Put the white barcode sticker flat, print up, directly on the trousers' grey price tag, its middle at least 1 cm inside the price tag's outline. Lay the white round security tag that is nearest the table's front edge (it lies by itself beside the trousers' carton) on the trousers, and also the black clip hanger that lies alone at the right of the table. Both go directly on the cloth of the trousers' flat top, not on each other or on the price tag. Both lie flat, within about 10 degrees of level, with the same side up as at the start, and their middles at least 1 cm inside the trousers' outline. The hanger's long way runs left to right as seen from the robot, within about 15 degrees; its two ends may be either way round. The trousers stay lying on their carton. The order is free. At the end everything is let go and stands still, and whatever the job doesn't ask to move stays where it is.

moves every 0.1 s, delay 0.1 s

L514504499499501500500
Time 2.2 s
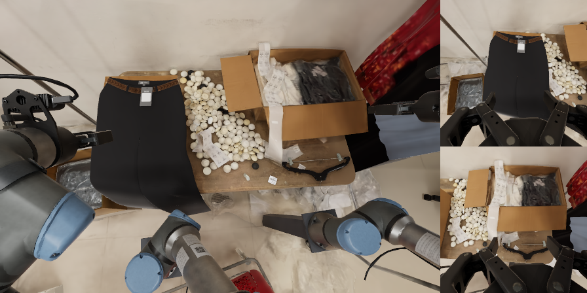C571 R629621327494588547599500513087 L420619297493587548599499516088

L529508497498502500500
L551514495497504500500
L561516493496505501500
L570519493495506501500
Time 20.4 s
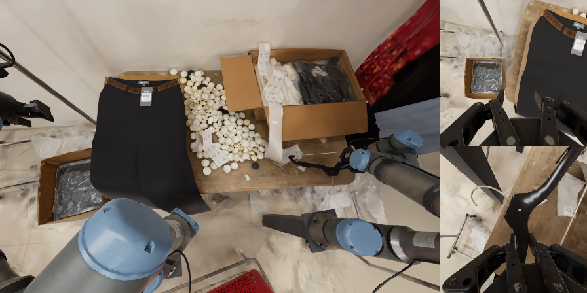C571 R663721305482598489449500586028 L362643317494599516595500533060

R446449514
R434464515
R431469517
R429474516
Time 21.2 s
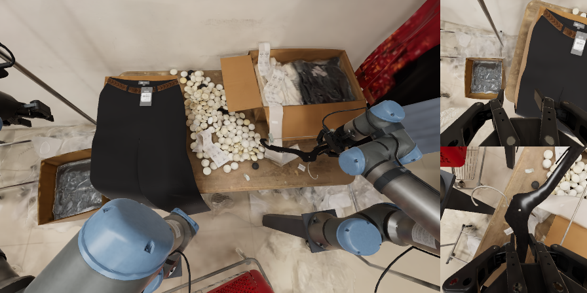C571 R616693315482598489450500586028 L362643317494599516595500533060

R427479514
R425482513
R425484512
R424488510499501500490
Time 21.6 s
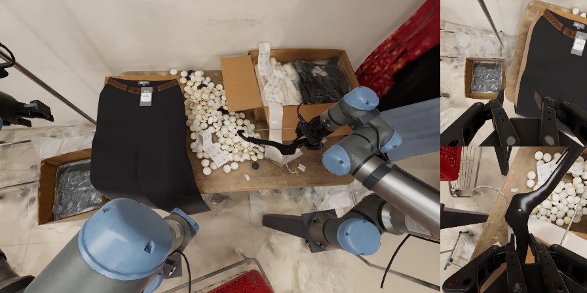C571 R589685320482598490451500587028 L362643317494599516595500533060

R424490509
R423493507500502500490
R422495506
R422498505500502500490
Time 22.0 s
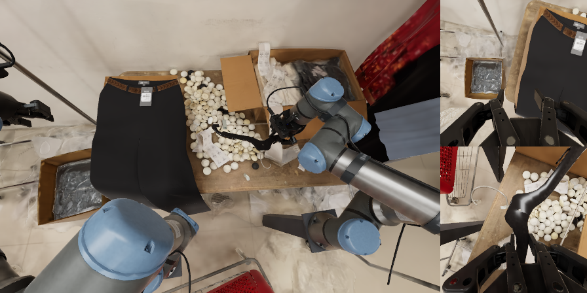C571 R561681322482598490452500588028 L362643317494599516595500533060

R422500505
R422501504500502500490
R422501504
R422500503
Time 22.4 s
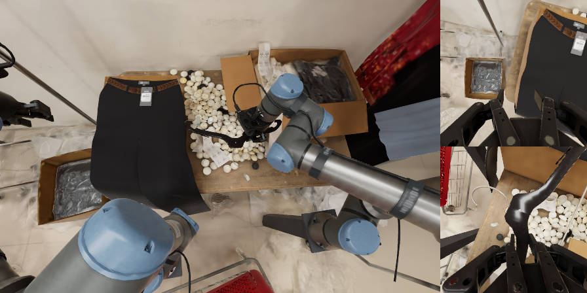C571 R533681324481598490454500589028 L362643317494599516595500533060

R422500503500501500490
R423501503
R423502504500502499490
R423502504
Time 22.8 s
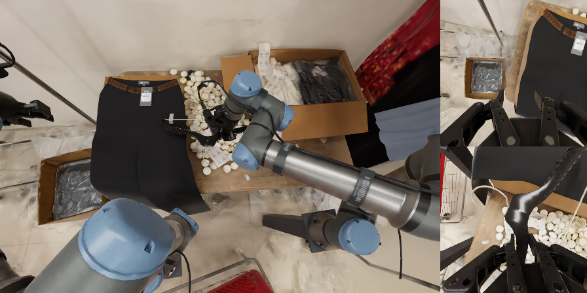C571 R504680325481598491455500589028 L362643317494599516595500533060

R422501504500502500490
R423503504
R423503504499502500490
R423507506
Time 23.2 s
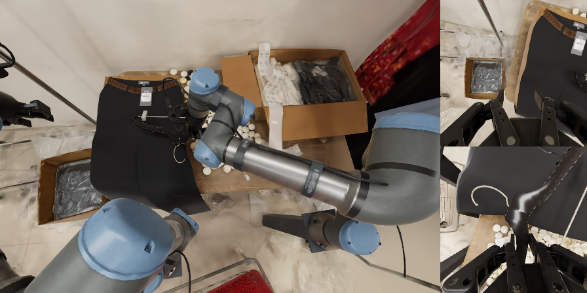C571 R475680326481598491457500590028 L362643317494599516595500533060

R423510507
R427514509500501499490
R430515510
R448520509
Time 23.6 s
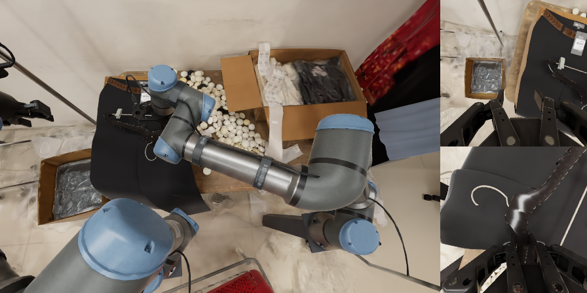C571 R448683328481598491458500591028 L362643317494599516595500533060

R462522506
R482523503
R490523501
R498516500
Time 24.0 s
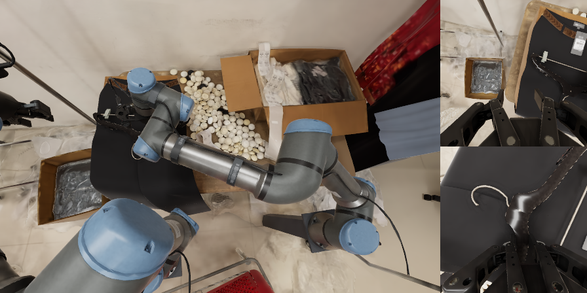C571 R435689330481598491459500591028 L362643317494599516595500533060

R499509500
R500503500
R500502500
R500502500
R500502500
hold
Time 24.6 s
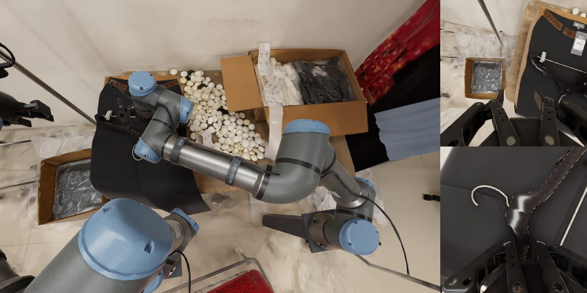C571 R434692330481598491459500591028 L362643317494599516595500533060

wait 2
R500501500
R500502500
R500503500
R500504500
R500504500
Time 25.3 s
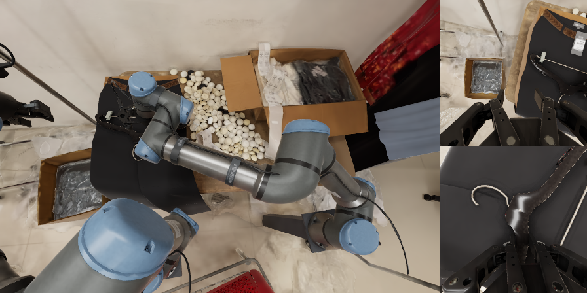C571 R434693330481598491459500591028 L362643317494599516595500533060

R500503500
R500503500
R500503500
R500504500
R500500500
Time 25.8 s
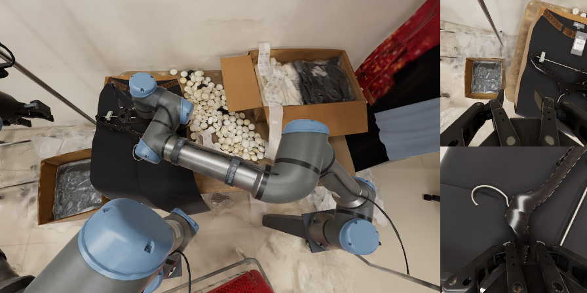C571 R434694330481598491459500591028 L362643317494599516595500533060

R500500500
hold
hold
hold
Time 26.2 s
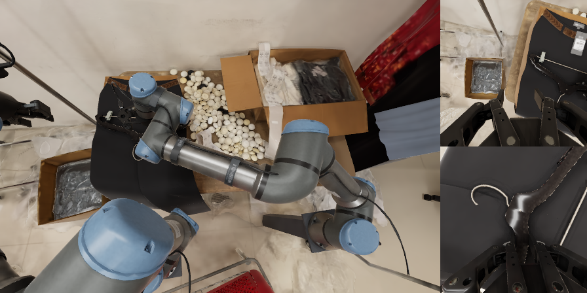C571 R434694330481598491459500591028 L362643317494599516595500533060

R500500500500500500527
R500500500500500500527
R500499500500500500527
R500498500500500500517
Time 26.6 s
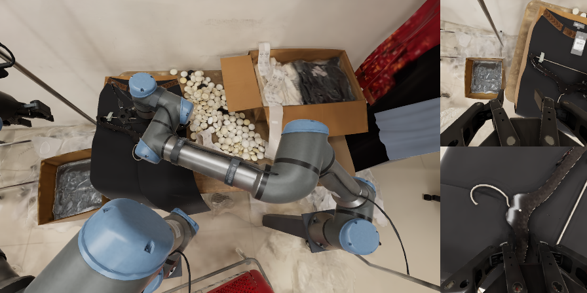C571 R434694330481598491459500591043 L362643317494599516595500533060

R501483500500500500505
R501469499
R517458493499511499500
R532456488498522498500
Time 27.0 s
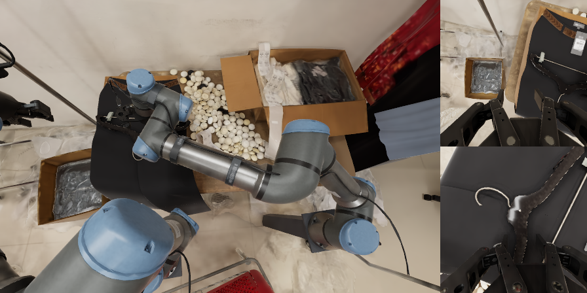C571 R435688330482598491460501592054 L362643317494599516595500533060

R549471481497532497500
R551485480496534497500
R555496478496537497500
R554495479496537497500
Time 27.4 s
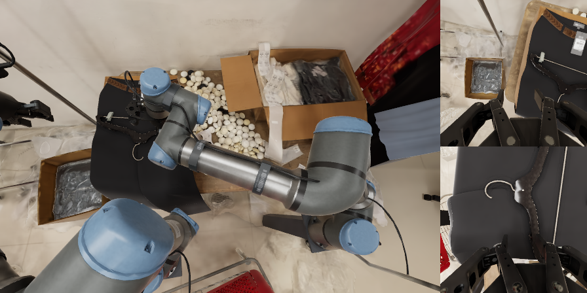C571 R452680324483598494497506600054 L362643317494599516595500533060

R555495479496537497500
R555496479496536496500
R555497479496536496500
R555496478496536496500
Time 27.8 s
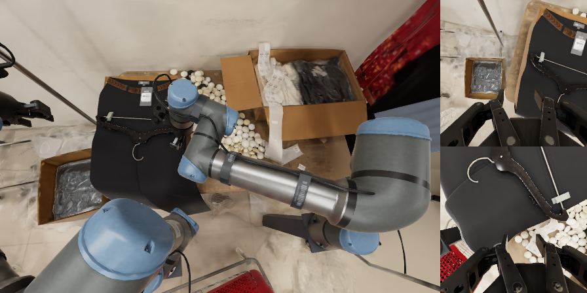C571 R472679316486599496544510590054 L362643317494599516595500533060

R555496478496537497500
R554497478496537497500
R549504480497536497500
R545510482497536497500
